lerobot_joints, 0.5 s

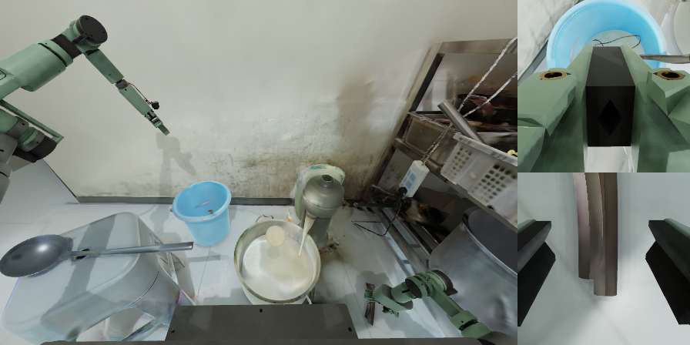R joints 83 -72 -87 -88 22 73 46, 368 -521 81, 15 -10 -98, -58 -82 0, 49. L joints -19 51 -14 -41 -103 95 31, 794 400 747, 24 -31 -92, -81 -59 -1, 0. Torso joints 113. Base. Camera 102 -3 1013, 81 1 -58, 0 -100 -2
{"right_j1.pos": 82.8, "right_j2.pos": -71.7, "right_j3.pos": -87.1, "right_j4.pos": -88.2, "right_j5.pos": 21.9, "right_j6.pos": 72.9, "right_j7.pos": 46.0, "right_grip.pos": 64, "left_j1.pos": -18.7, "left_j2.pos": 51.1, "left_j3.pos": -14.2, "left_j4.pos": -40.6, "left_j5.pos": -103.1, "left_j6.pos": 94.7, "left_j7.pos": 30.9, "left_grip.pos": 0, "t1.pos": 113.3, "forward.pos": 0.0, "left.pos": 0.0, "turn_left.pos": 0.0}

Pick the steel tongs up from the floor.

{"right_j1.pos": 84.4, "right_j2.pos": -72.3, "right_j3.pos": -87.8, "right_j4.pos": -83.4, "right_j5.pos": 21.6, "right_j6.pos": 69.6, "right_j7.pos": 45.0, "right_grip.pos": 73, "left_j1.pos": -18.7, "left_j2.pos": 51.1, "left_j3.pos": -14.2, "left_j4.pos": -40.6, "left_j5.pos": -103.1, "left_j6.pos": 94.7, "left_j7.pos": 30.9, "left_grip.pos": 0, "t1.pos": 113.3, "forward.pos": 0.0, "left.pos": 0.0, "turn_left.pos": 0.0}
